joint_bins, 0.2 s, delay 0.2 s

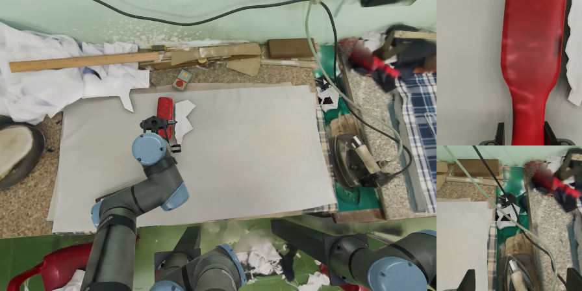R joints -73 -53 -112 -77 81 15, 376 -371 435, 50 -1 -87, -1 -100 1, 88. L joints -68 -95 -139 -25 91 20, 436 340 41, 18 8 -98, 4 -100 -8, 38. Camera 268 184 850, 21 -6 -98, -8 -100 4

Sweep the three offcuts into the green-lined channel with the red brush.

128 128 128 128 128 128 255 104 126 131 124 134 94 1
